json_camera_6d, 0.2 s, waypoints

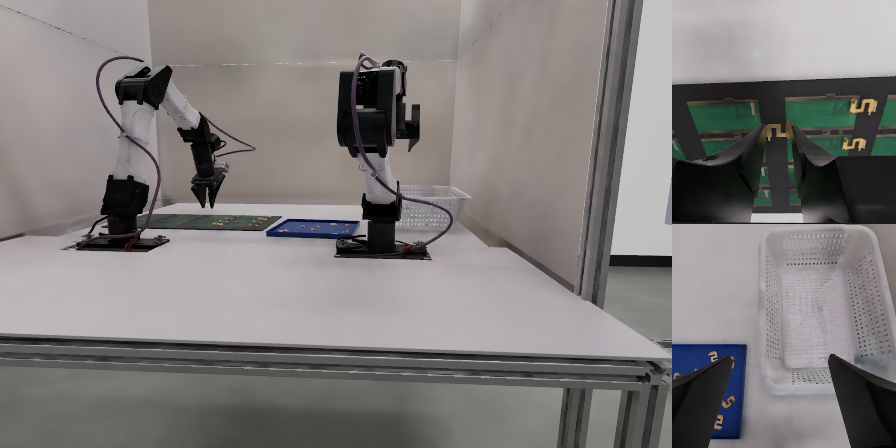R 149 -214 1093, 14 26 96, 99 3 -15, 94. L -426 -69 1336, 4 83 55, 99 4 -13, 27. Camera 226, 0 -98 -18
{"right": {"position": [0.149, -0.214, 1.093], "rotation": [0.070, -0.965, 0.254, 0.988, 0.032, -0.152], "gripper": 0.094}, "left": {"position": [-0.426, -0.069, 1.336], "rotation": [0.128, -0.549, 0.826, 0.991, 0.040, -0.127], "gripper": 0.027}}

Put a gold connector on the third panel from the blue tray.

{"right": {"position": [0.149, -0.214, 1.093], "rotation": [0.070, -0.965, 0.252, 0.988, 0.032, -0.153], "gripper": 0.094}, "left": {"position": [-0.433, -0.068, 1.343], "rotation": [0.117, -0.564, 0.817, 0.992, 0.031, -0.121], "gripper": 0.020}}
